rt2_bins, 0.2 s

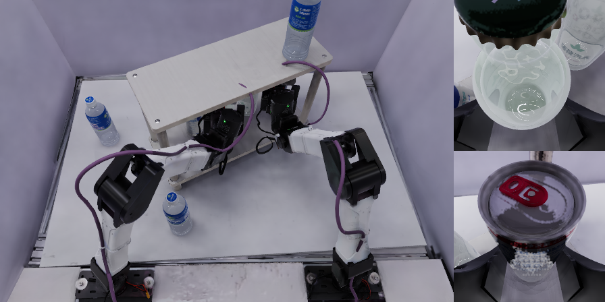R 551 -167 129, 98 -8 -19, -8 -100 -1, 53. L 464 9 124, 94 -3 -33, -4 -100 -3, 61. Camera -169 14 942, 53 -1 -85, -2 -100 0

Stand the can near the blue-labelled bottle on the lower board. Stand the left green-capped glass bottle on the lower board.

0 128 128 128 128 128 128 222 128 128 128 128 128 128 197
